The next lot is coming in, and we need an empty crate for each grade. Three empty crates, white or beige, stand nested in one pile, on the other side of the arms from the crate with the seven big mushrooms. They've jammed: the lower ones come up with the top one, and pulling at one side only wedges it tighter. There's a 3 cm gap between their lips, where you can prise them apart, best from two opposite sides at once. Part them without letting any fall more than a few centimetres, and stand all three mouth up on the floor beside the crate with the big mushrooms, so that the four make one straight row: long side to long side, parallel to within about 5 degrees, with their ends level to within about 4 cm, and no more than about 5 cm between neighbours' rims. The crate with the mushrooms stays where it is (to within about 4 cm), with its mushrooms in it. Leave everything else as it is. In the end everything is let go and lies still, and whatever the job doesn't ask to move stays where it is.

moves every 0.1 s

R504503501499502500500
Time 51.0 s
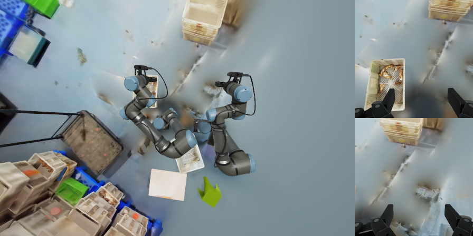C593 R576698315504586550600500491088 L431701327504589546600500491088

R516512504496507499500
R534527508492516499500
R555542509487524499500
R573555504483532499500
R590567494480537498500
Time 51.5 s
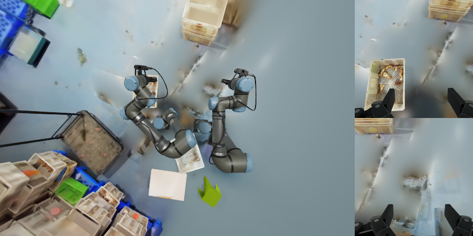C593 R597715317519593530591494460088 L431701327504589546600500491088

R602577479478543498500
R610586460476546499500
R611593438474548500500
R571560453483531500500
R566561440483531500500
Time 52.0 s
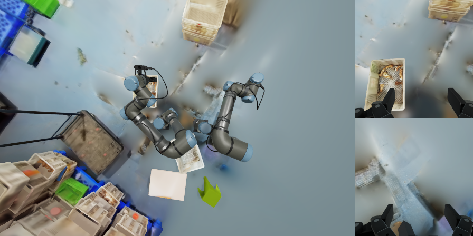C593 R640749299525595482551472419088 L431701327504589546600500491088

R566569420481535501500
R558562427483531501500
R545559420484529502500
R537563406482531503500
R532557415484528503500
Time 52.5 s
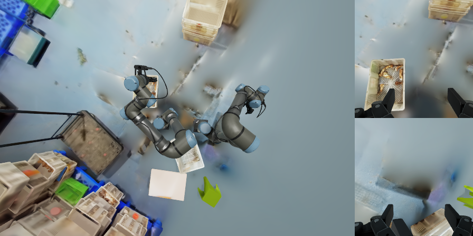C593 R663779260504585448508448415088 L431701327504589546600500491088

R518550418485524503500
R510550414485524504500
R506564387481530506500
R495551407484524505500
R491537431488518504500
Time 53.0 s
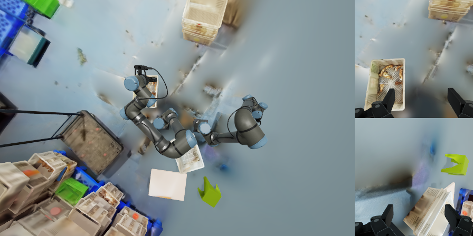C593 R666802221476570433483429432088 L431701327504589546600500491088

R492523457492511503500
R496510481497505502500
R499502496
R500500500
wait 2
R499504492499502500500
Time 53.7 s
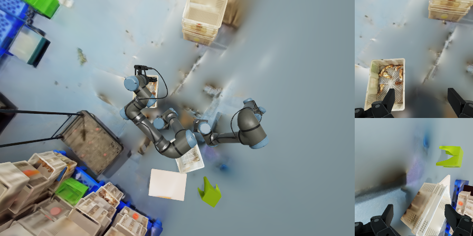C593 R664806213469566432480425437088 L431701327504589546600500491088

R492516469495508502500
R479534437490515505500
R460550408484523508500
R438560390481528511500
R413564382479531514500
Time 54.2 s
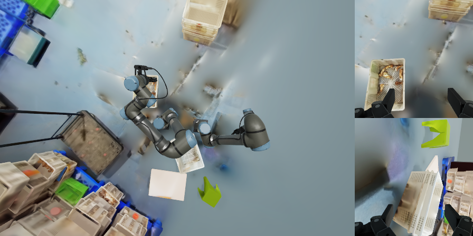C593 R648824179443548433473412461088 L431701327504589546600500491088

R437542424487520510500
R423541431488519512500
R402544433487521514500
R412538441489519513500
R410532457490517512500
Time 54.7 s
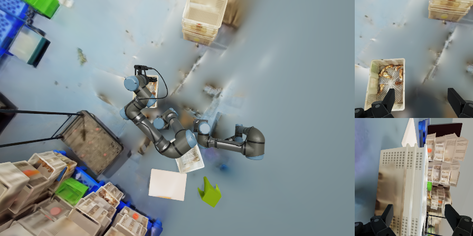C593 R611843147417522449482402487088 L431701327504589546600500491088

R403530468491516513500
R375537466490520517500
R400526484494515514500
R436515494497510509500
R471506499498504504500
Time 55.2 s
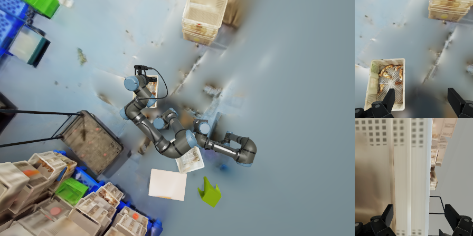C593 R570854138405501468500400500088 L431701327504589546600500491088

R493502500
hold
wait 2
L494501500499498499500
L477506501496491498500
L451512500492481495500
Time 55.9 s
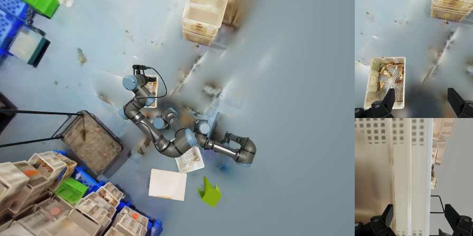C593 R570855138405500468500400500088 L426703327503590544600498497088

L424519497487471493500
L401525488483463490500
L384531475480456488500
L372537456479450486500
L367542436477446485500
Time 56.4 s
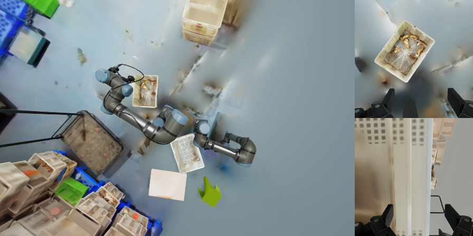C593 R570855138405500468500400500088 L379716316500599516580490560088

L414528452485465490500
L418531439484464490500
L415537418482459488500
L424533426484463489500
L435533417484465489500
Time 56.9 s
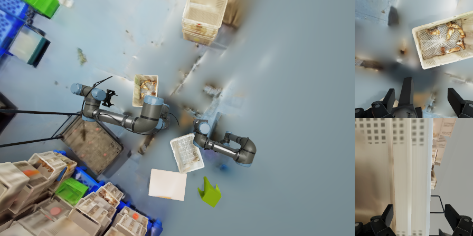C593 R570855138405500468500400500088 L341731285515599494530501595088

L440538399482462487500
L447534409484466489500
L462533409486469489500
L470536400485468488500
L468548367481459484500
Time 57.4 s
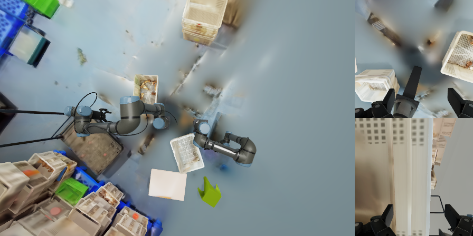C593 R570855138405500468500400500088 L320748239541590484478526594088

L484543382483466485500
L494535402486473487500
L500527426490481490500
L502516454494488494500
L502507480498495498500
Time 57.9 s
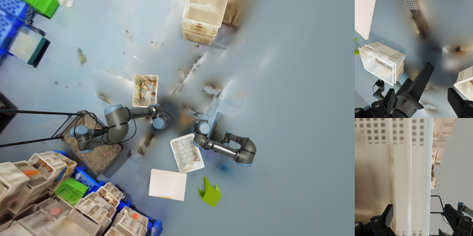C593 R570855138405500468500400500088 L318762203560579487455547576088

L500501495
hold
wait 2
L500502493499498499500
L503509475497494496500
L508520448493487492500
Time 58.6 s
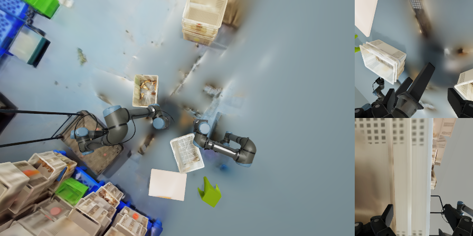C593 R570855138405500468500400500088 L319764197563577488452550572088

L516531422490481489500
L527541400487476485500
L543550383486472482500
L562559373485470478500
L546540417491480486500
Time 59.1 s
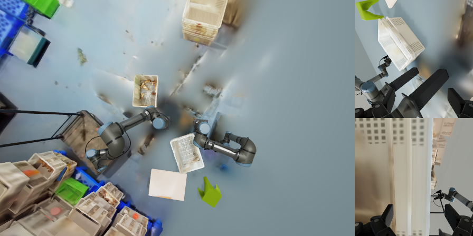C593 R570855138405500468500400500088 L336784150582557504446575539088

L559545417491481484500
L580554410491479481500
L573548420491481483500
L584551430493482483500
L603559433493481481500
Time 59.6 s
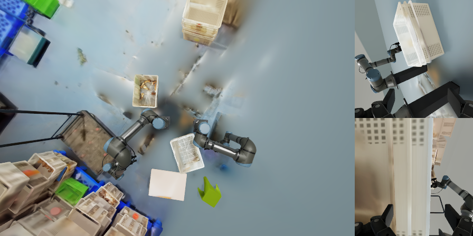C593 R570855138405500468500400500088 L368805117590536523460590515088

L592553441495484484500
L597553456496486484500
L609559465497486484500
L597552470497487485500
L592550484498489488500
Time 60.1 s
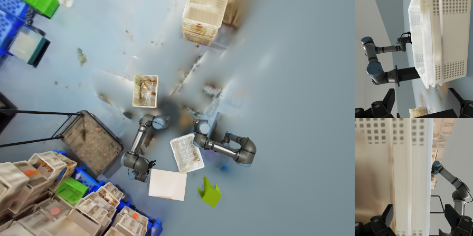C593 R570855138405500468500400500088 L414830098590515542482598502088

L594551493499490488500
L620567498499487486500
L598556507500490488500
L572542510500493492500
L544526508500496495500
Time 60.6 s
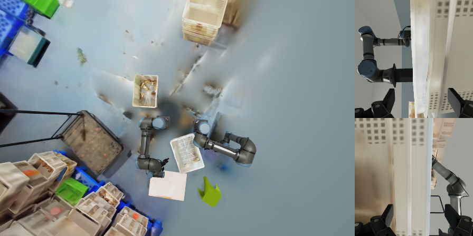C593 R570855138405500468500400500088 L455853099584501555499600500088

L519512505
L505504502
hold
hold
hold
R496499498500500500460 L504500501500500500460
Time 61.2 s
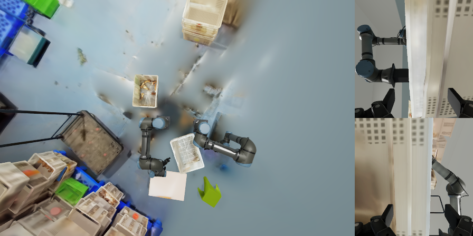C593 R570855138405500468500400500088 L458855099583500556500600500088

R492499496500500500460 L508500502500500500460
R489499495500500500460 L510499503500500500460
R489499495500500500460 L510498502500500500460
R489499495500500500460 L510498501500500500460
R489499495500500500460 L510498501500500500460
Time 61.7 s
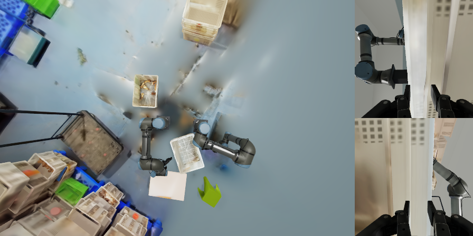C593 R565854135405499468501400500027 L462855101583500556500600501031

R490499495500500499466 L510498501500500500462
R490499495500500499482 L510498502500500500477
R490499495500500500492 L510498502499500500492
R490499495 L510497502
R489499495 L510498501
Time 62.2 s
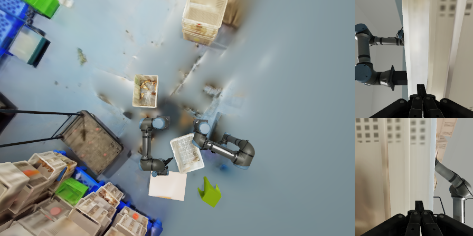C593 R561854133405500468500400500000 L466855102583500555500600500000

R488499496 L511498501
R488499496 L511499502
R488500497 L511498503
R492500498 L507498501
R493500498 L506498501
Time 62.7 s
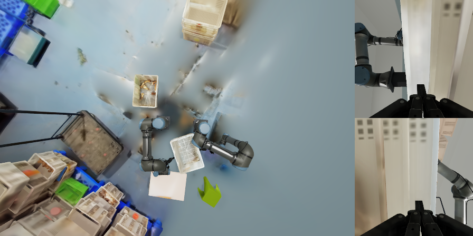C593 R557854132405500468500400500000 L471855103583500555500600500000

R493499498 L506499501
R493500498 L506499501
R494500498 L506498500
R494500498 L506498500
R494499498 L505498501
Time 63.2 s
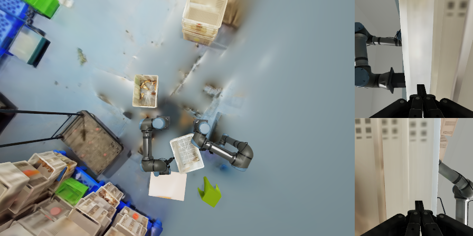C593 R554854131405500468500400500000 L473855104583500555500600500000

R495499499 L503499500
R497499500 L501497499
R498498500 L501496499
R499496500 L501495499
R499494500 L501494499
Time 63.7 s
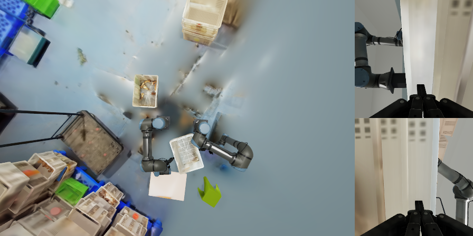C593 R554853131405500468500400500000 L474854104583500555500600500000

R499493500 L500493499
R499493500 L500492499
R499493500500501500514 L500492499500500500514
R500494500500501500507 L500493499500500500507
R500494500500500500514 L500494499500500500514
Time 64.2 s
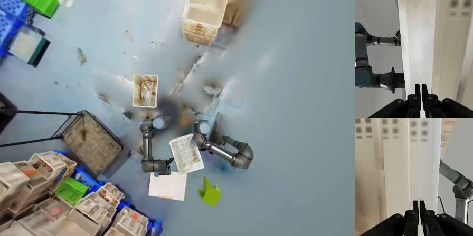C593 R554851131405500468500400500007 L474852105583500555500600500008

R499494500500500500508 L500494499500500500508
R500494500500500500512 L500494499500500500511
R500495500500500500507 L500493499500500500506
R500495500500500500506 L500493499500500500506
R500495500 L500494499
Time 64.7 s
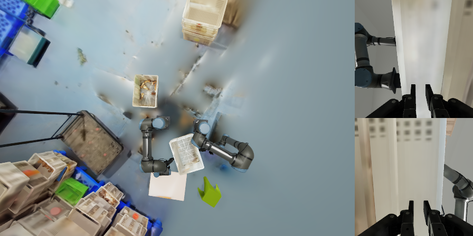C593 R553849131405500468500400500020 L474850104583500555500600501020

R501497499 L500496499
R500498500 L500497499
L500498499
L500498499
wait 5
R500494500 L500494500
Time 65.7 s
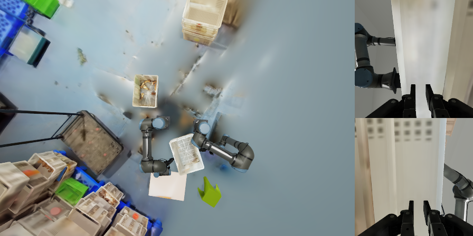C593 R553848131405500468500400500020 L474849104583500555500600500021

R500488500 L500488500
R500483500 L500483500
R500483500 L500483500
R500483500 L500483501
R500484500 L500484501
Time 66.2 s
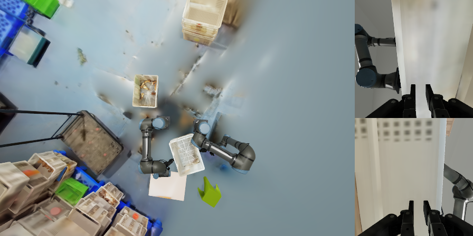C593 R553841131405500468500400500020 L474841104583500555500600500021

R500484500 L500484501
R500484500 L500484500
R500483500 L500484501
R500483500 L500484501
R500483500 L500484501
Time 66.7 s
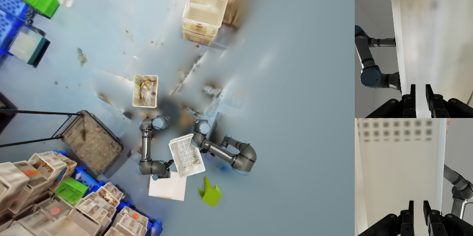C593 R553834131405500468500400500020 L474834104583500555500600500021

R500484500 L500483500
R500484500 L500483500
R500484500 L500483500
R500483500 L500484501
R500484500 L500484501
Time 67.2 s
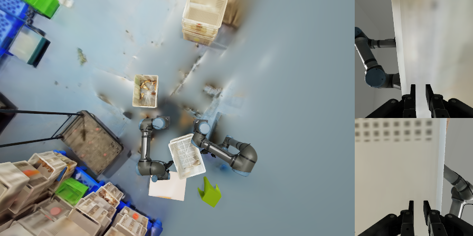C593 R553826131405500468500400500020 L474826104583500555500600500021

R500483500 L500484501
R500484500 L500484501
R500488498500502500500 L499489503500502500500
R501493495500504500500 L498493505500504500500
R502498490500507500500 L497498510500507500500
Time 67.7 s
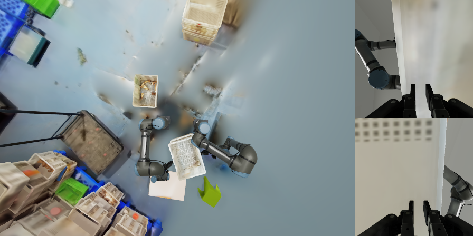C593 R554821130404500471500400500020 L473821105585500553500600500021

R504500487500509500500 L497499513500509500500
R504501485500510500500 L496501516500510500500
R503501488500509500500 L497501513500509500500
R501502488500509500500 L497502513500509500500
R501504487500510500500 L498503513500510500500
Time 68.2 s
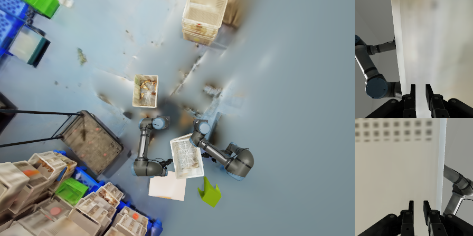C593 R555821124401500485500400500020 L472821111592500540500600500021

R501505485500511500500 L498503515500511500500
R501504487500509500500 L498503513500509500500
R501505491500506500500 L498505510500506500500
R500507493500505500500 L499507508500505500500
R500510496500503500500 L500509505500503500500
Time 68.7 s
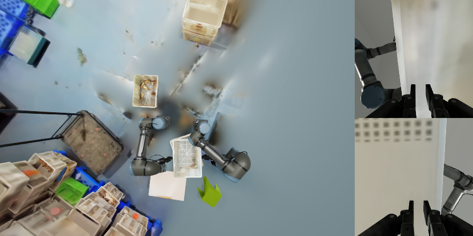C593 R556823119400500497500400500020 L472823116596500529500600500021

R499511498 L500510503
R500510500 L499510500
R501509500 L498509501
R506506500 L494507501
R509504500 L491505500
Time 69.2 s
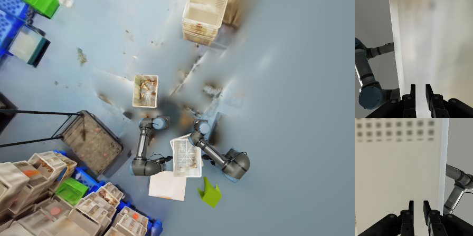C593 R556826119400500497500400500020 L471826116596500529500600500021

R514502500 L486502500
R515500500 L485500500
R515500501 L485500501
R513496501501500494500 L487501501
R512493501501500488500 L487501501
